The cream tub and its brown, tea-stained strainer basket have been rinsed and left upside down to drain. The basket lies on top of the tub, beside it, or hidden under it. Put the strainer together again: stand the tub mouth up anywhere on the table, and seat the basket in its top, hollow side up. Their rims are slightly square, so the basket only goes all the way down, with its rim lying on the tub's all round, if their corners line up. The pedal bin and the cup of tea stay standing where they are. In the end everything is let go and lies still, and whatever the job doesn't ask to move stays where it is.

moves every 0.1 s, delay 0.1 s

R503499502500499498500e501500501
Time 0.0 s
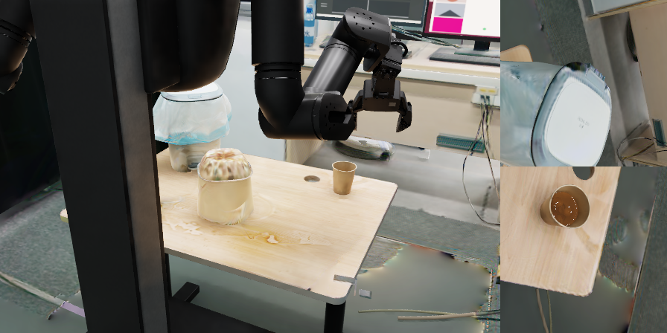C525 R579610536513583554598497480093e518568447 L393574601562556554565501424092e374558487

R510496509499497493500e504500503
R519492520499494485500e508500506
R526484533499490478500e512500508
R529476544499487472500e516500511
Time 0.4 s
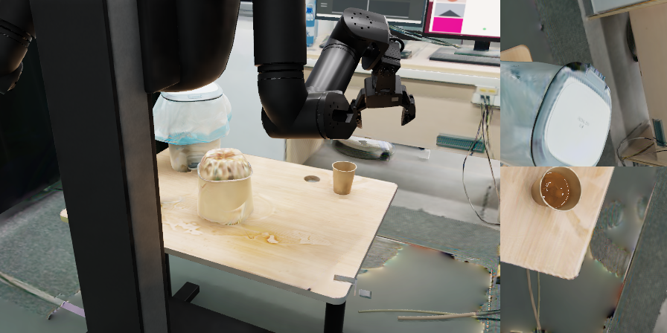C525 R584608542523581554597482486093e520568449 L393574601562556554565501424092e374558487

R528466556501485467500e518499513
R520456567503482464500e520498513
R507448575504479462500e521497514
R491442580506477460500e522496515
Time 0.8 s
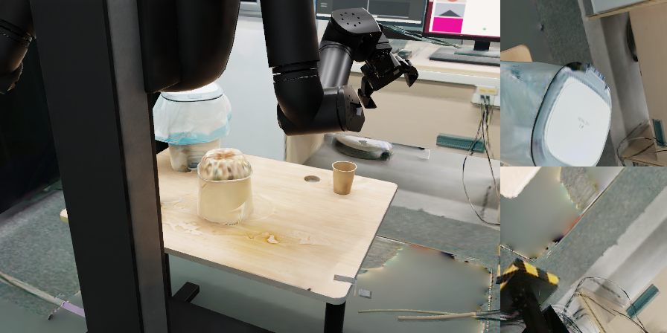C525 R595592565545562564578438505093e527568453 L393574601562556554565501424092e374558487

R472441581509475461500e522495514
R453445577509473463500e522495514
R437452569509473466500e521494514
R426462558509473470500e520493513
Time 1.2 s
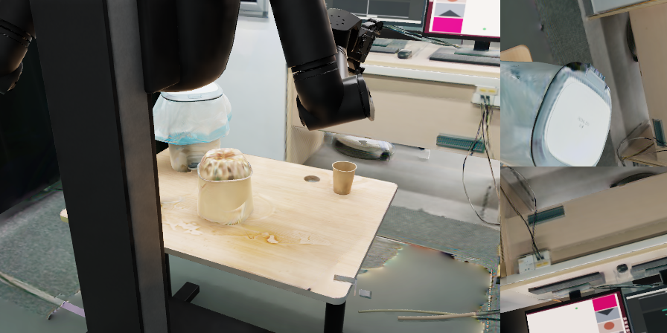C525 R582568597543526586529405514093e535566458 L393574601562556554565501424092e374558487

R422475544508473474500e518493510
R426486531507475478500e515494508
R436495520505479483500e512495507
R452500511503485488500e510496505
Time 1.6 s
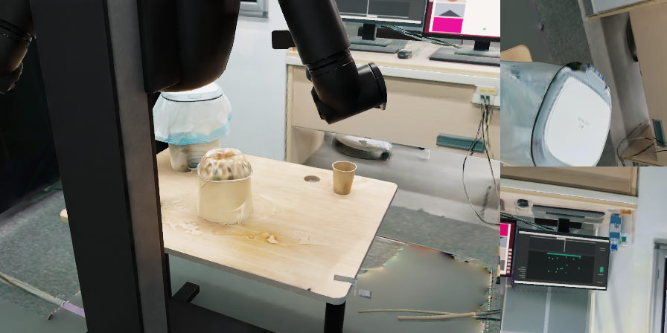C525 R551558613514504599490401505093e542564462 L393574601562556554565501424092e374558487

R472501505502491493500e506497503
R488501502501496498500e503499501
R498500501
hold
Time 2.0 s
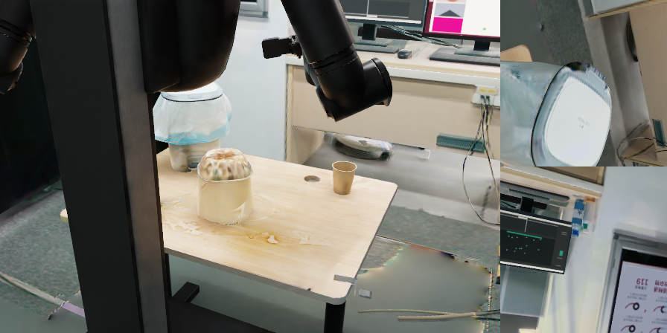C525 R541558615503501600482402501093e544563463 L393574601562556554565501424092e374558487

hold
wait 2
R496500501500499499500e501500501
R483502504501495496500e503498504
R465505506502488492500e506497507
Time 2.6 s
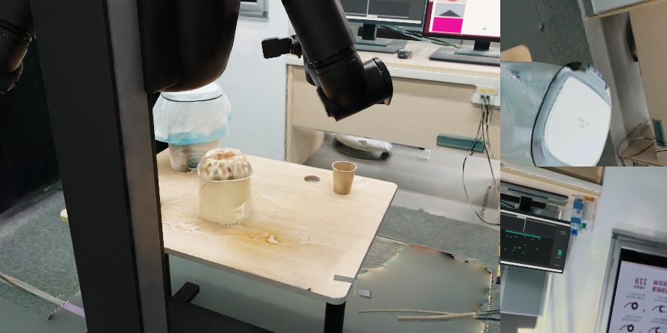C525 R539558615501500600481402501093e544563464 L393574601562556554565501424092e374558487

R447511506503481489500e509495511
R436519502503477487500e512493514
R428530494501473485500e514491516
R425542483499469485500e516489518
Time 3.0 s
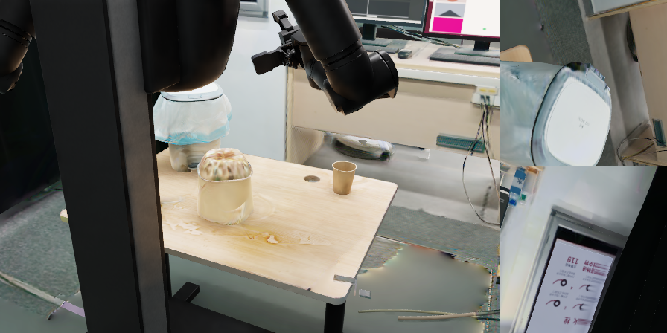C525 R517563616473498596467406489093e548560468 L393574601562556554565501424092e374558487

R430554469497466486500e517487519
R441565454494465487500e518485519
R457572441490466488500e518484518
R476574431486468490500e518483517
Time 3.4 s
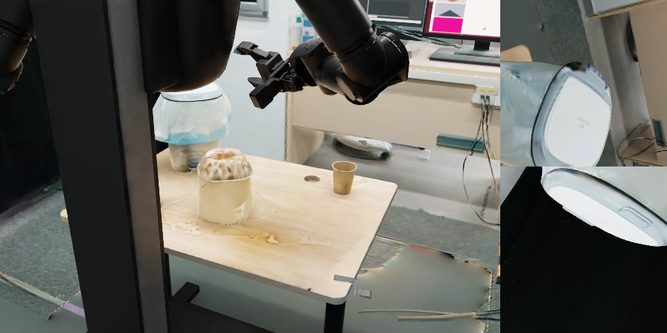C525 R489586601431511571459412474093e555555475 L393574601562556554565501424092e374558487

R495570425482471492500e517482516
R513562424479475493500e516482515
R526550427478479495500e514482513
R535538434479485496500e513484511
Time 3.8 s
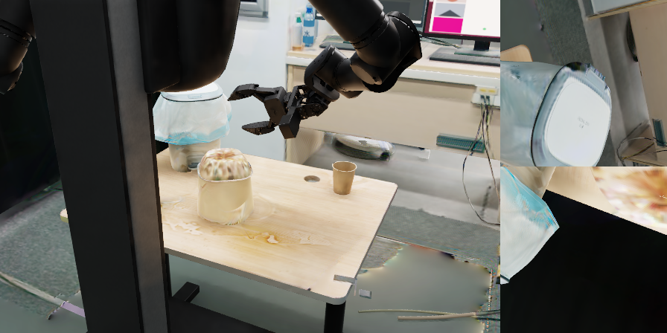C525 R487612569411532532461410481093e561548481 L393574601562556554565501424092e374558487

R537527443480489496500e512485507
R534517454482492497500e509488506
R526509469487496498500e506491505
R517505482493498499500e505494502
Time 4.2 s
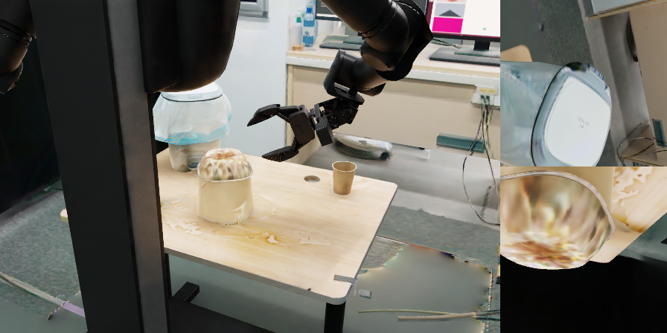C525 R500622547409541509459409499093e565543484 L393574601562556554565501424092e374558487

R507502492497499499500e502497500
R501501498
hold
hold
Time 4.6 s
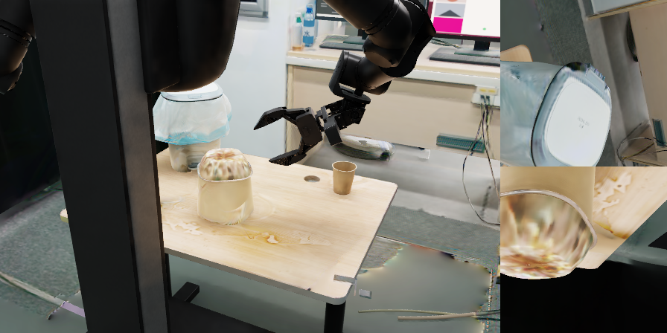C525 R503623544410542506458409503093e566542485 L393574601562556554565501424092e374558487

hold
L502502501e499500500
L509507502500503501500e497499501
L520516502499506503500e495498503
L529525502498509504500e492497504
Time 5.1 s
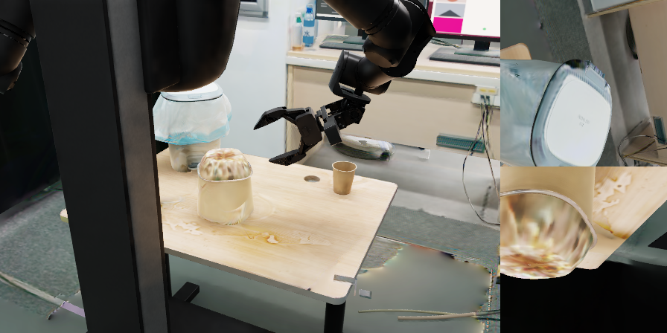C525 R503623544410542506458409503093e566542485 L396576601563557553563502423092e373557487

L539531499498511505500e490496505
L547538494498513505500e489495505
L555544486498516505500e488495505
L559549477497518506500e487494506
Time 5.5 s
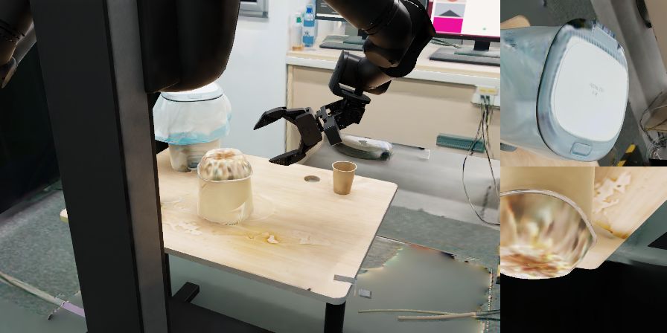C525 R503623544410542506458409503093e566542485 L411589601566562543551505414092e369556489

L561551466497519505500e487493506
L562552455497519504500e487492505
L559552444496519504500e487492504
L555548436496519503500e488492504
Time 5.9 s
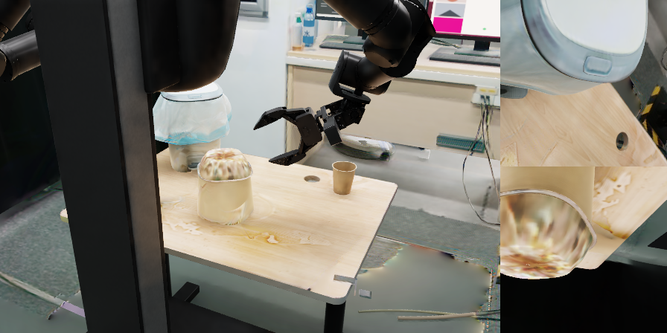C525 R503623544410542506458409503093e566542485 L434608588569568525528507404092e364553491

L549543431496518502500e488492504
L540538428496517501500e489492503
L532531431496515501500e491493502
L523524440496512501500e493494502
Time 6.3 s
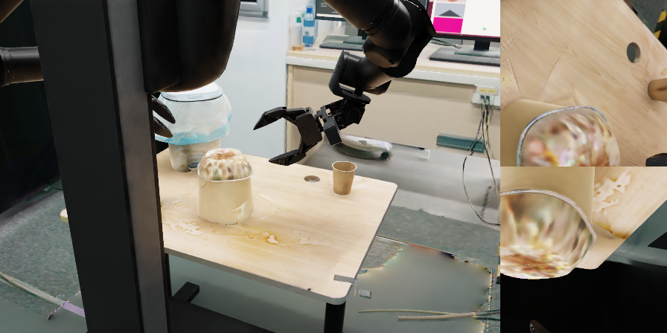C525 R503623544410542506458409503093e566542485 L452624563571571506504503400092e360550492

L517516453497510500500e494496502
L509509471498506500500e496497501
L503504487e498498500
L500501497
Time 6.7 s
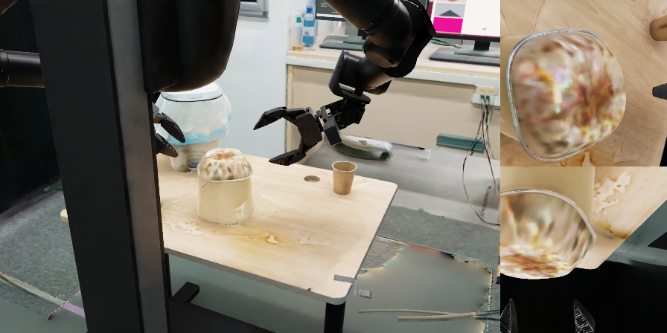C525 R503623544410542506458409503093e566542485 L458629548571571495493500400092e358549493

hold
hold
hold
R498505502500497502500 L503503496500496500474
R497510504500493503500 L506506492500493500474
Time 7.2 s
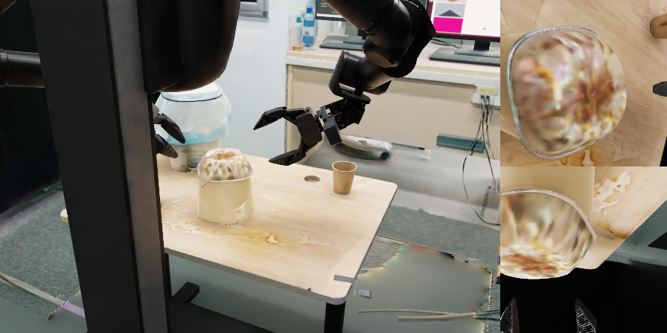C525 R503623544409542505458409502093e565542486 L458630547570571496494500400091e358548492

R495513507500491502500 L508507487499492499478
R496513508500491502500 L508507489499491499490
R498510506500493501500 L506505491499493500500
R495509503500495500495 L507505493499496500483
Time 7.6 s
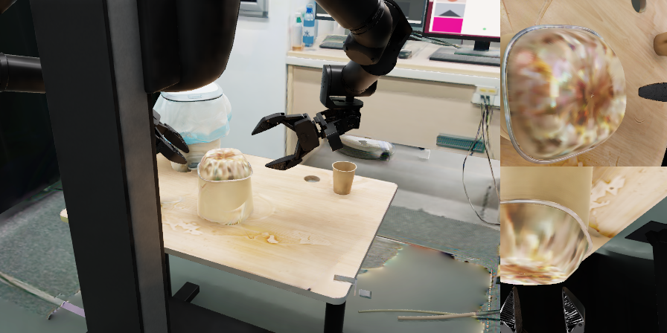C525 R501628546408538495462407498093e558544497 L460632544571571504505500400067e361548486

R492508502500496501495 L510505496500496500484
R488508502500496501500 L512507496500496500487
R488509502500496501500 L513507495499496499495
R488508502500496501500 L513507497500496500500
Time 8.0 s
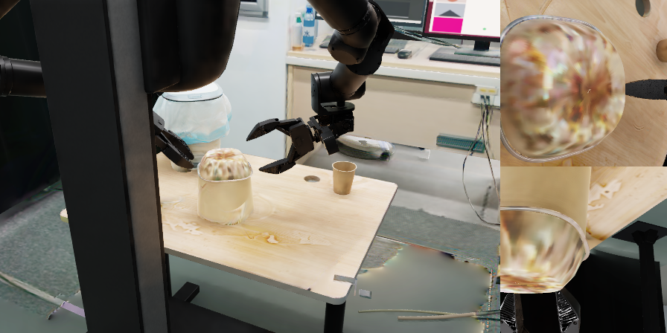C525 R498631546407536489464407496088e551545503 L464635543570571508511500401051e364549483

R490508501500496500500 L511506497500496500500
R495504502 L511501498e502504504
L509499500e499504509
L510497501
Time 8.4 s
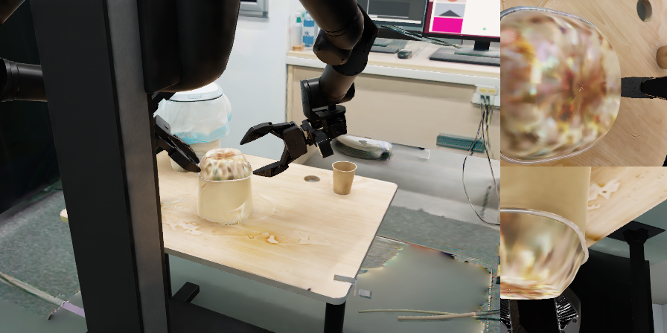C525 R494634547408536486464407495087e545546508 L468637542570571511516500401051e367551482

L512497501
L511497502
L511496502
L511496502
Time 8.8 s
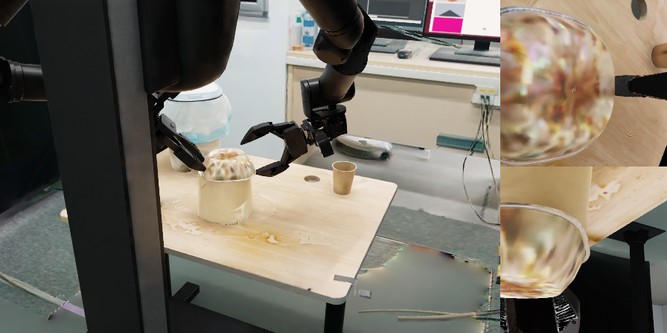C525 R495633547408536486464407495087e545546508 L471636542570571511515500401051e368553484

L512496501e501506509
L512496501e501506511
L511497501
R500498500 L502498500500501500504
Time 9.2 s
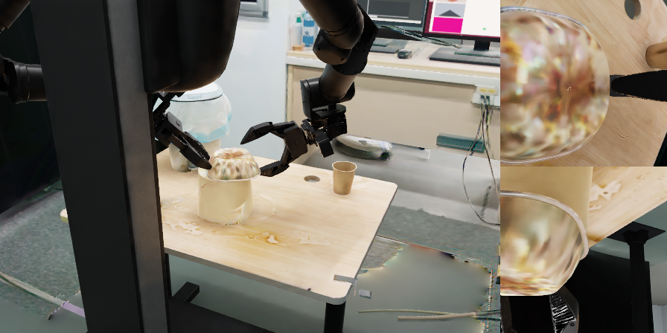C525 R495633547408536486464407495087e545546508 L475635543570571511515500401051e369554486

R500496500 L492499499
R501496500 L487500499
R502491500500501501500 L486501498500499500507
R502487500 L486500498500499500506
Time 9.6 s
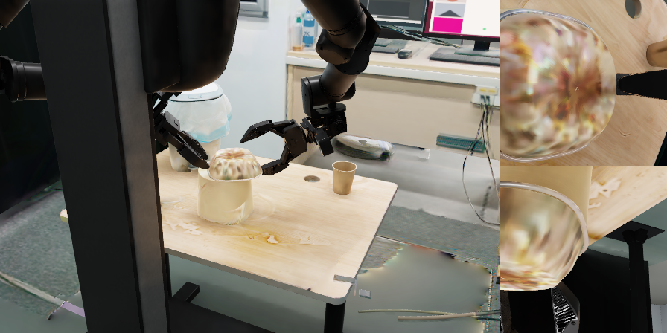C525 R494632547408536485465407495087e546545507 L473634543570571511515500401055e367553486

R502485501500500502500e514490499 L486501498
R501489501e508491502 L491500500
R503492499500499500488 L491500500500500500507
R503489499499500501488 L489500499500500499506
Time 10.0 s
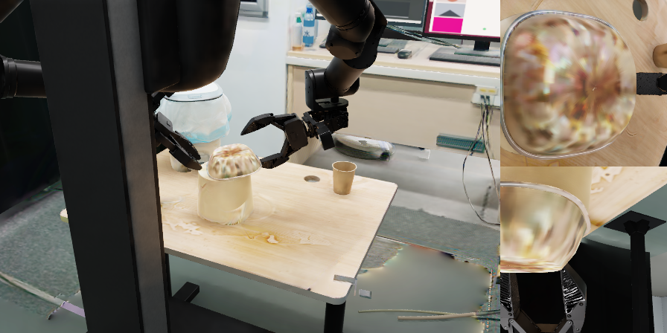C525 R495627547407533486467406494087e551543506 L468635542570571511515500401060e364550485

R502485500499500501489 L486501499500500500505
R501489501500501501495 L489502499
R500489501501501501488 L490501499500500500509
R499488499500500502489 L489500499500500500508
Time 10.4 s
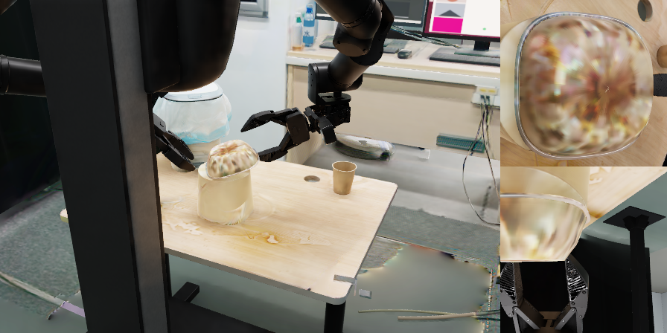C525 R495622547406532486468405495074e554541505 L465635541570571511515500401066e362548484

R499485499499500502491 L486501499500500501507
R497485500499500502485 L488501499500500500510
R496485500500500501488 L489500499500500500508
R495487500500500501490 L488501499500500501507
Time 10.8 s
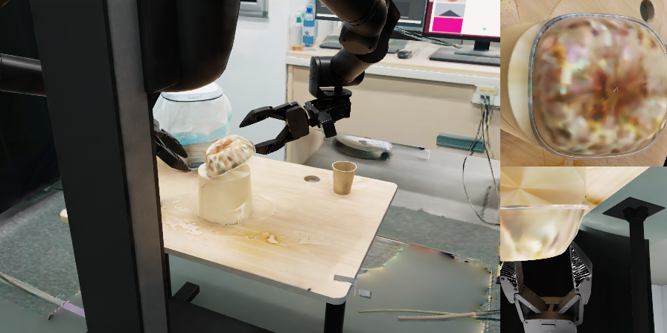C525 R494617547406530485470405496060e557540504 L460635540570570510515500401076e359545484

R494488500500500501485 L489502501500501500511
R492489499500500500487 L490502503500503499509
R492489499500500500491 L490504504500504499506
R491489498500500501485 L493505508500507498506
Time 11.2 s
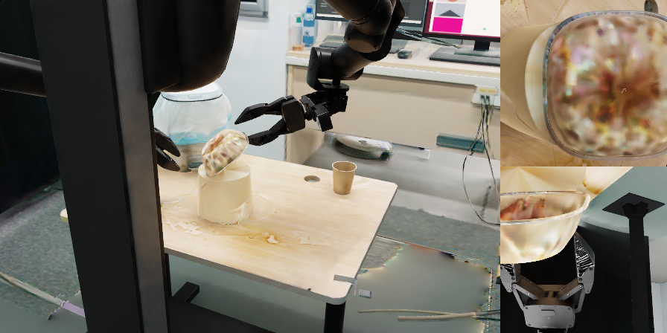C525 R491613546406530485471404496044e559538502 L457635540571570508512500401087e357544485

R489491498500500500488 L496506512499510497500
R489492497500500500491 L496507515500510498500
R488492497500500501485 L498507516501510498500
R488494497500501500487 L500506515500511497500
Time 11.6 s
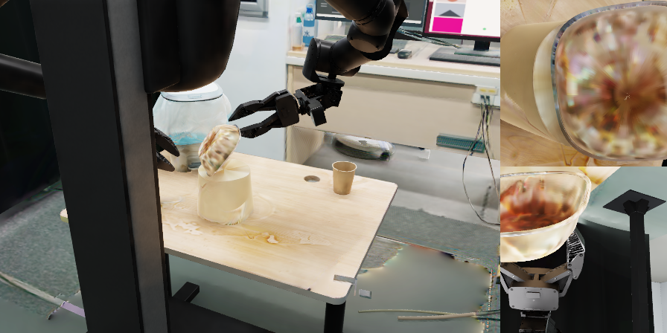C525 R487609546406529485471404495030e560538501 L455637544574567498499499400091e355546494

R489495497500500500491 L501506514500510497500
R492497497499500501486 L501506513500509498500
R493500498499500500489 L502506511500509498500
R493500498500500500492 L502505511500508498500
